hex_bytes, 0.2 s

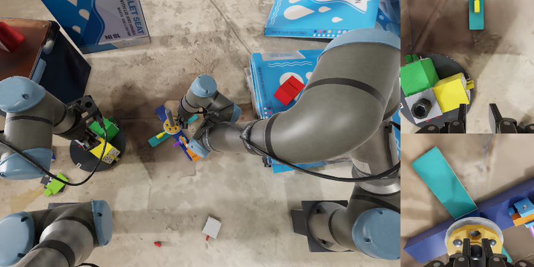R -88 847 352, -34 94 -3, 10 0 -99, 15. L -350 653 205, 2 100 2, 58 0 -82, 28. Camera 945, 1 94 33, 100 -1 0

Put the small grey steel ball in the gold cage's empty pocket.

80880681F800800800FF4800800800800800800AD2
